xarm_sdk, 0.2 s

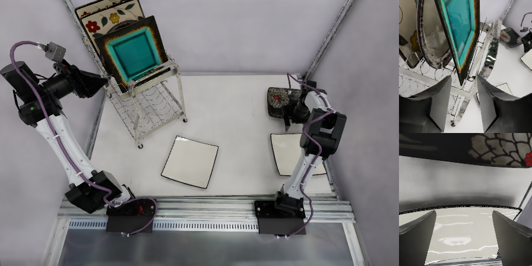R 381 -434 53, 15 -9 -98, 6 -99 10, 79. L 317 346 452, 77 -63 -11, -60 -77 20, 38. Camera -171 15 969, 49 1 -87, 2 -100 -1
right.set_servo_cartesian([381.0, -434.3, 53.2, 174.2, -8.4, 4.3])
right.set_gripper_position(752)
left.set_servo_cartesian([317.0, 346.0, 452.1, 118.6, -76.9, 22.7])
left.set_gripper_position(358)

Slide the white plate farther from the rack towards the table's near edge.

right.set_servo_cartesian([378.8, -418.8, 52.1, 180.2, -8.8, 3.5])
right.set_gripper_position(753)
left.set_servo_cartesian([317.0, 345.9, 452.2, 118.7, -76.9, 22.6])
left.set_gripper_position(357)
